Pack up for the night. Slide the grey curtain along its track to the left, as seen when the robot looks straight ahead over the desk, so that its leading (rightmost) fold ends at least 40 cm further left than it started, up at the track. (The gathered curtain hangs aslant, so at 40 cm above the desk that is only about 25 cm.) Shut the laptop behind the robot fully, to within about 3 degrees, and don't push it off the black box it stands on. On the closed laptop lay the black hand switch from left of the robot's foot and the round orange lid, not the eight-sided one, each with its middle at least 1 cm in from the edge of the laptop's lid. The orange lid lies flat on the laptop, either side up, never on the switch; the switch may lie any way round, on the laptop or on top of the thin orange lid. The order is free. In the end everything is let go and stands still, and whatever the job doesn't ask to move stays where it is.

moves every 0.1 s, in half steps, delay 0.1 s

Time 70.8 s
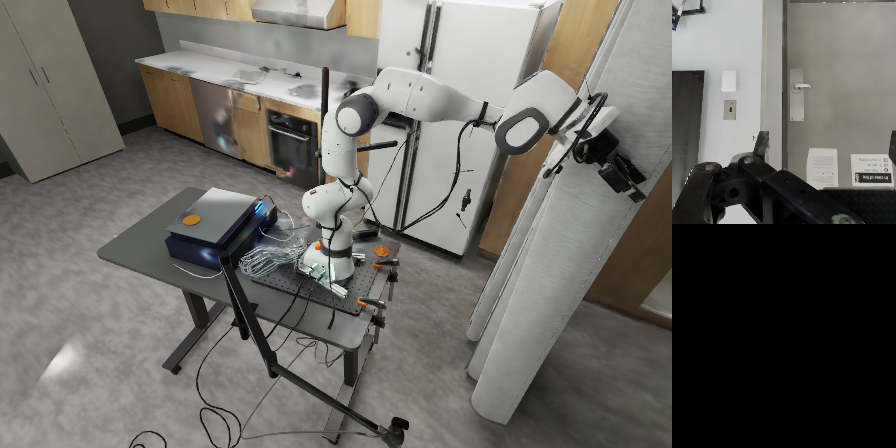C539 R667608404568553449559501580087e522592489

R537496552
R532496546
R529498541
R525498536
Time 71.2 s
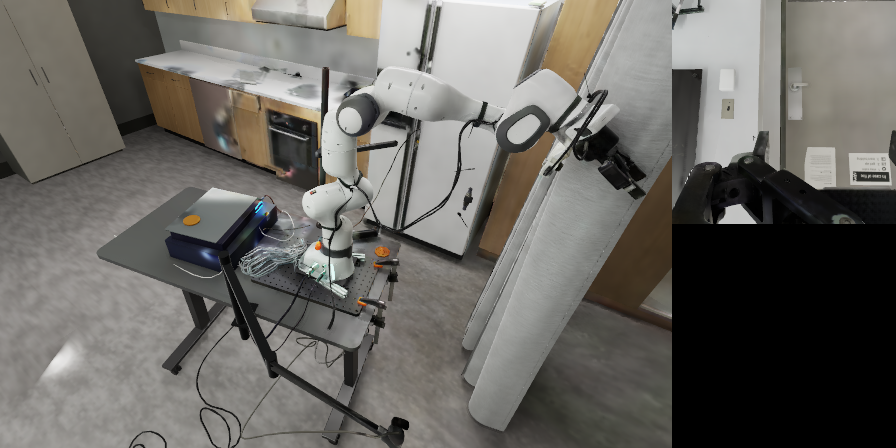C539 R669607406568553449559501581087e522592490

R526498533
R526498533
R526500533
R523500530
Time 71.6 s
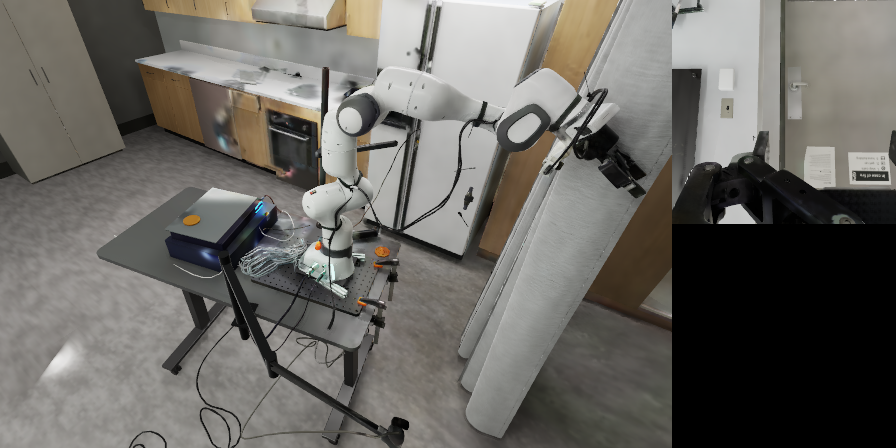C539 R669607407568553449559501581087e522592490

R515502518
R509502506
R502502496
R500500493
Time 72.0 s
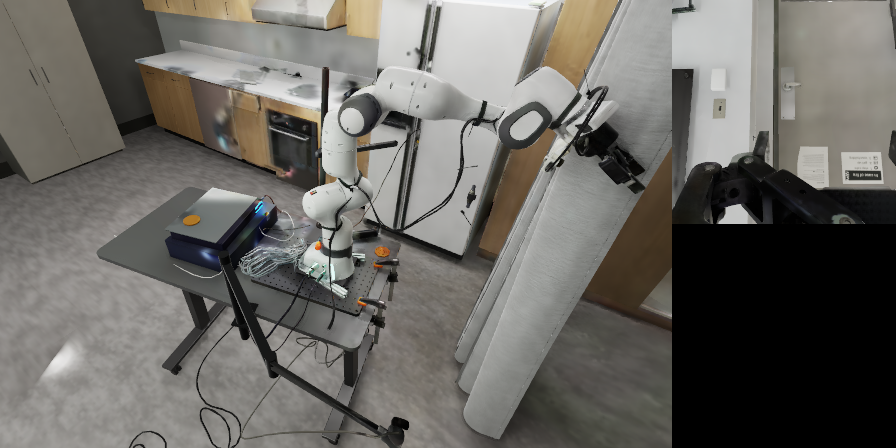C539 R672607411569553451558500581087e523592490

R498498494
R498498497
R498498497
R496498498
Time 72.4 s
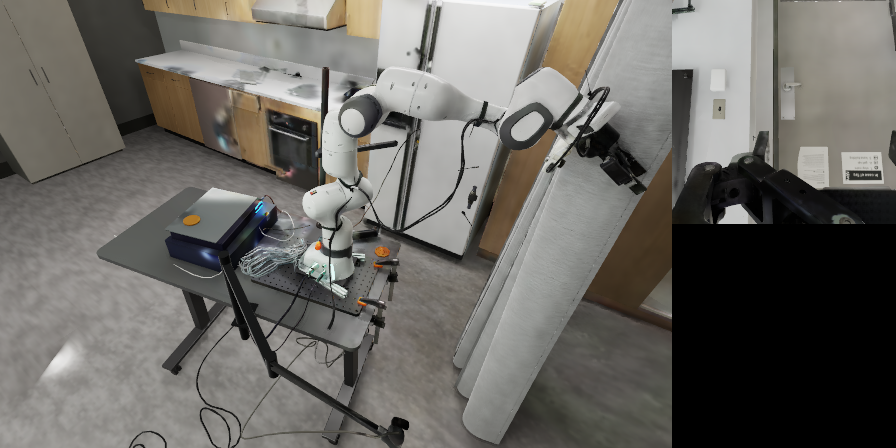C539 R672607411569553451558500581087e523592489

R496500498
R496500498
R496500498
R496500498
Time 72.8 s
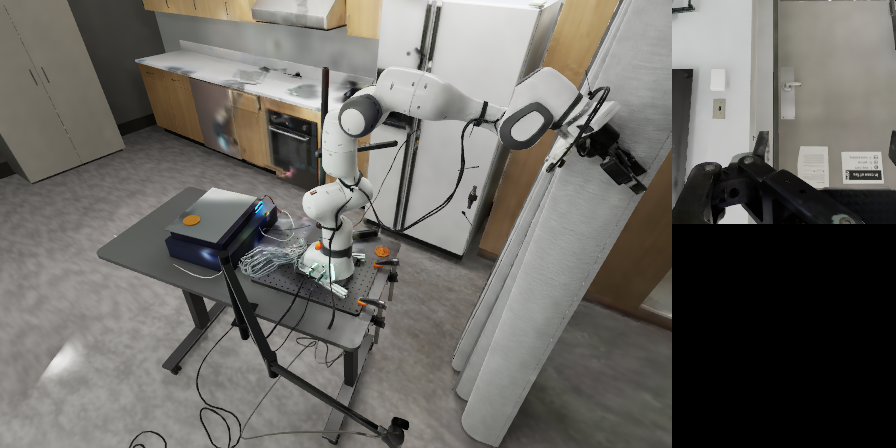C539 R672607411569553451558500581087e523592489

R468504489
R440506481
R439508482
R416510481498500501500
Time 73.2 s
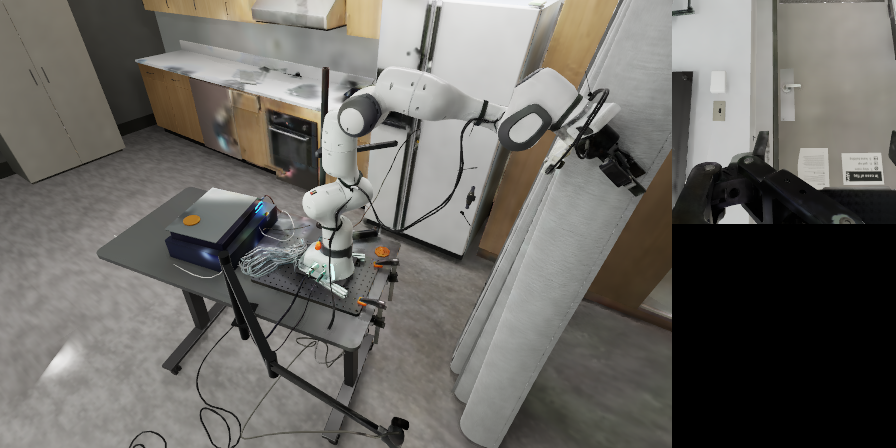C539 R670608409569554452558499582087e522592490

R401514481500500503500
R391520484
R405516491
R404526496500502507500
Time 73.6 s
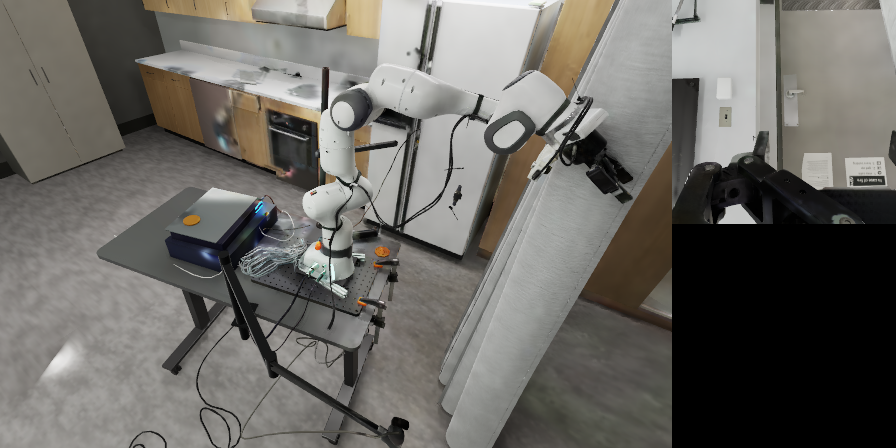C539 R660609405569555453557499582087e518591495

R405540503505502511500
R399552510510500518500
R415544511509500516500
R412548513510500518500
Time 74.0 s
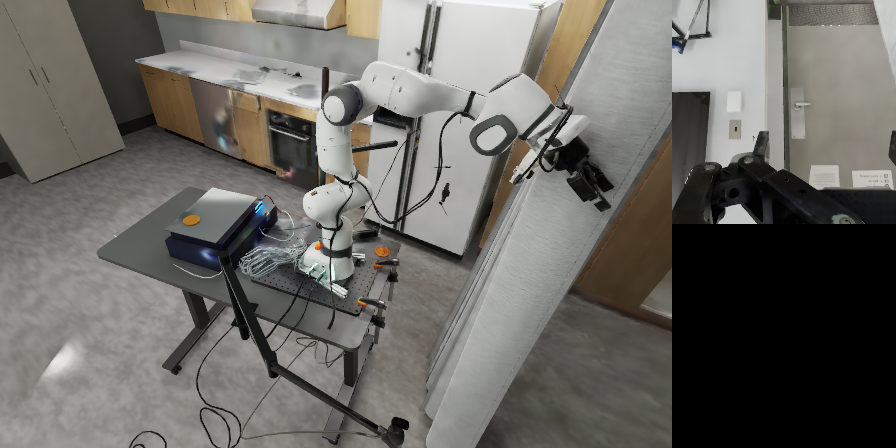C539 R649614403565560454558499581087e514590500

R411556516515502521500
R405566518519502523500
R421552516515500518500
R418552516515500518500
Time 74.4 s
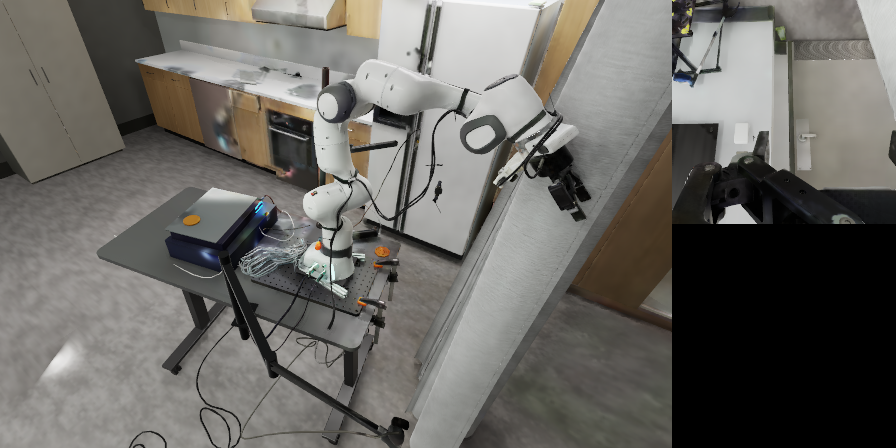C539 R639622404558570458559500581087e510590504

R414556517518500522500
R407564517520502525500
R423550515515500518500
R421550516514500520500
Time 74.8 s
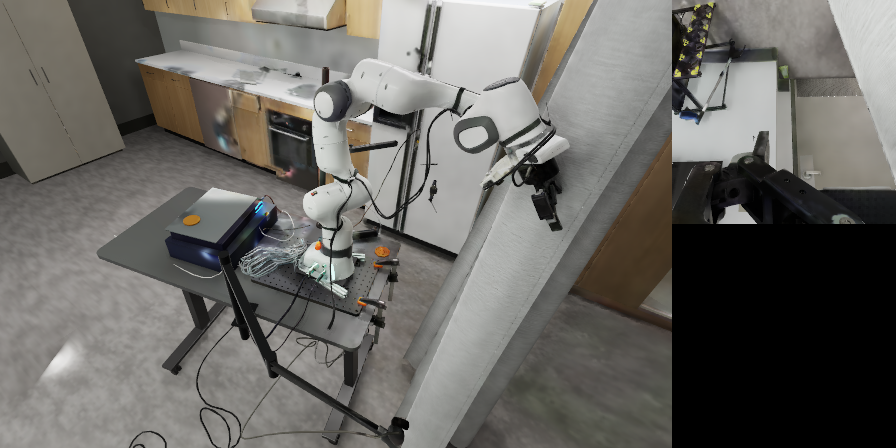C539 R630630405549580464560500580087e509590505

R415554518515500521500
R407562521517502525500
R421546516513502518500
R422548521512500521500
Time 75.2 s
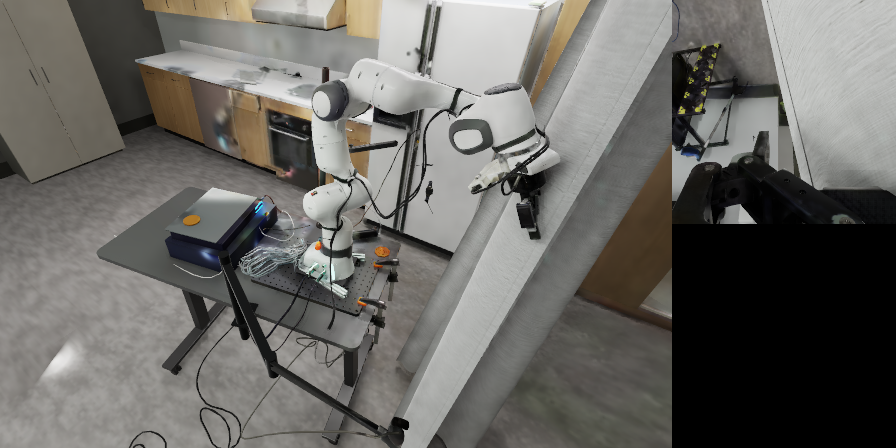C539 R621638407540587471560499580087e507590506

R419552528513500522500
R409560534515500528500
R424546527511500522500
R425544533511498522500
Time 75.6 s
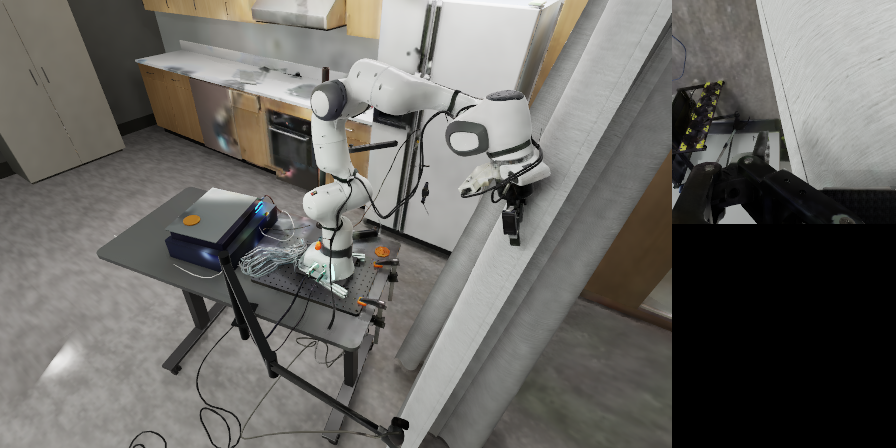C539 R613646411529593479560499580087e507590507

R427548542512498524500
R422554550513498525500
R436542540509498520500
R440542547509498520500
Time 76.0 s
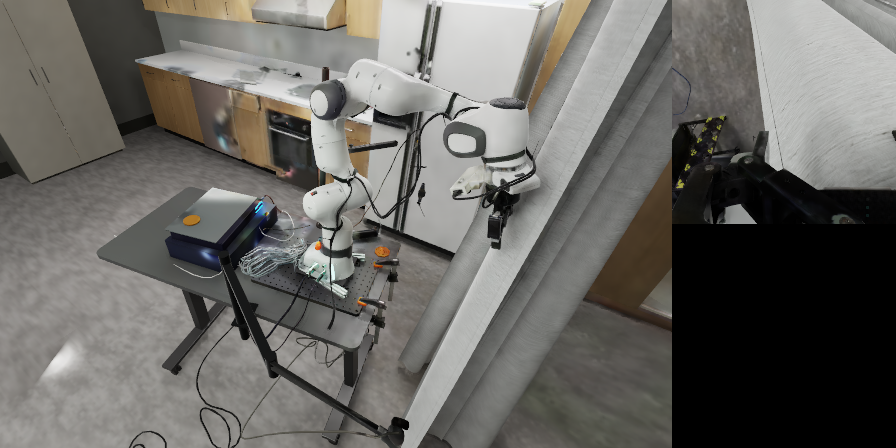C539 R606654417518597486559501581087e506591508

R440544557509496520500
R438550565512496524500
R446538552508498519500
R450536557507498517500
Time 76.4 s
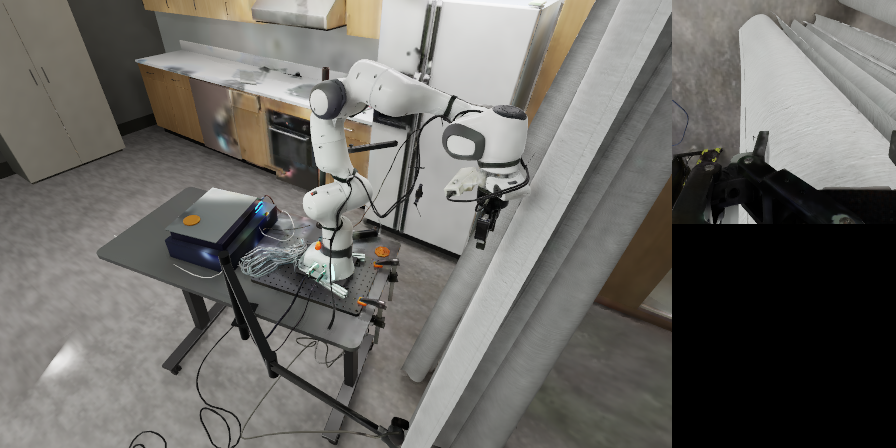C539 R600661425507600494557501582087e506591510

R452536563507498517500
R450542574508496521500
R458532562504498517500
R459532563504498517500
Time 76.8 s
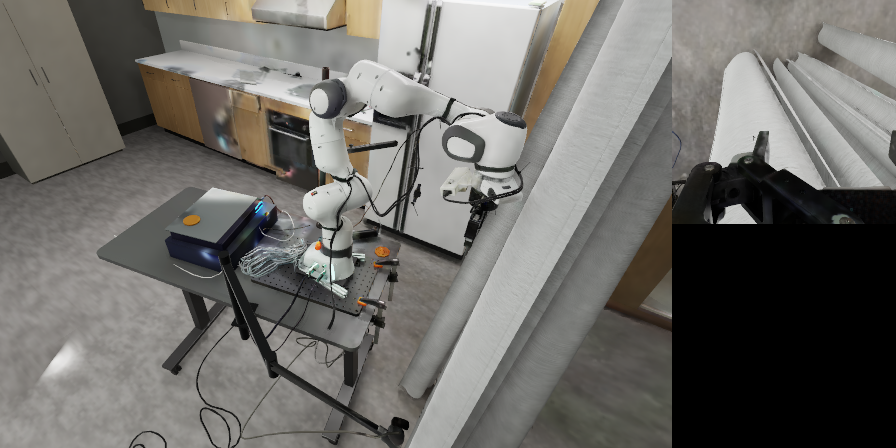C539 R595667435497600500554502584087e505591512

R457534567507498517500
R455538575508498519500
R461532559506500515500
R463532563506500515500
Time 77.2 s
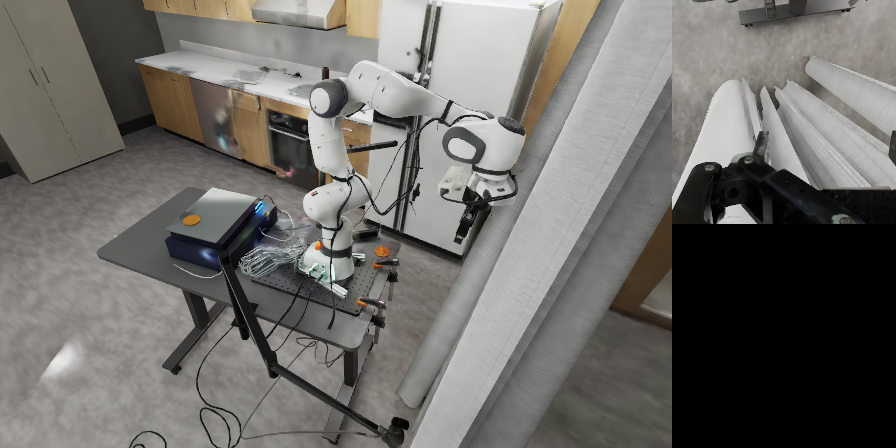C539 R591672445487599504550503586087e505591514

R460534568506500515500
R458540576508500519500
R464532564505500514500
R466532566508500514500
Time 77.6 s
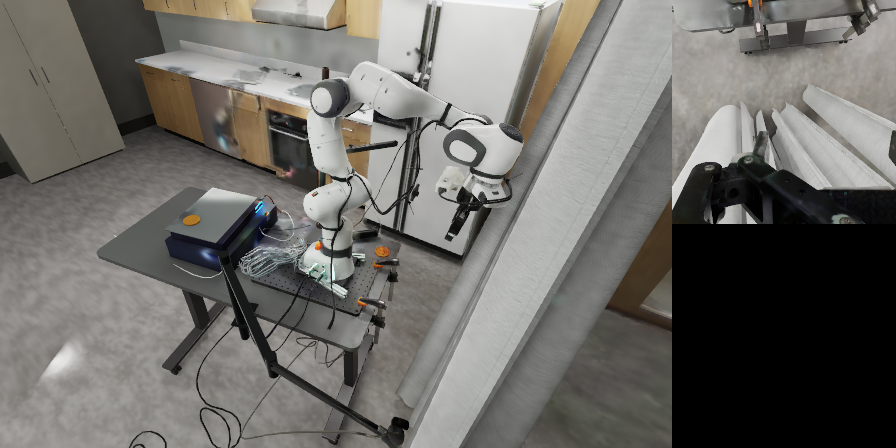C539 R588677455478597508548504588087e504592515

R465534571508500514500
R462538581510500518500
R470532568508502511500
R471534570509502513500
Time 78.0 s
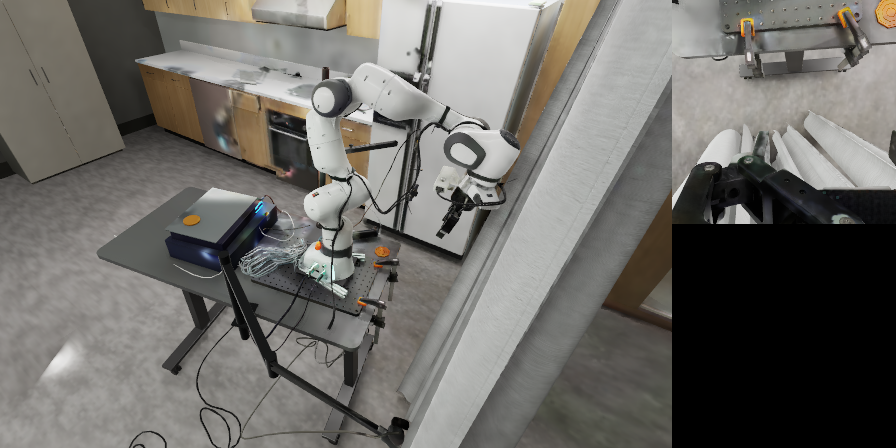C539 R584682465468594511544505590087e504592516

R469536573510502515500
R465542583513502518500
R474536567509502513500
R475538569512502514500
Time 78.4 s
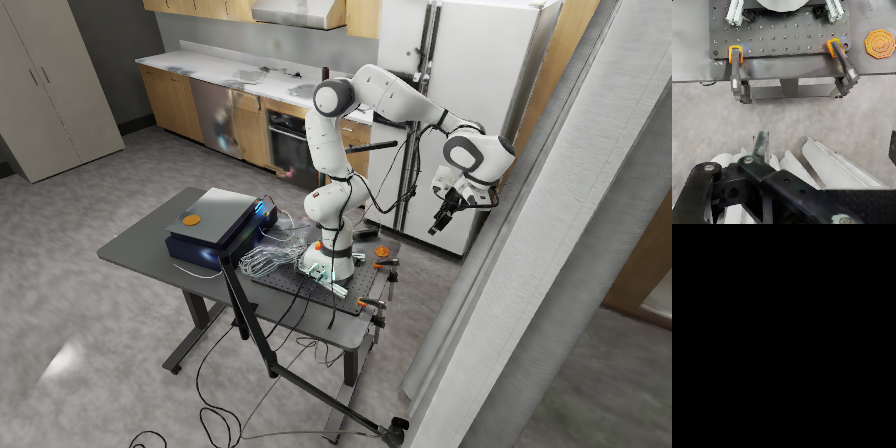C539 R579688477458590514541505591087e504592516

R473538573513502515500
R470544582515502518500
R477536568510502515500
R477538568512502516500
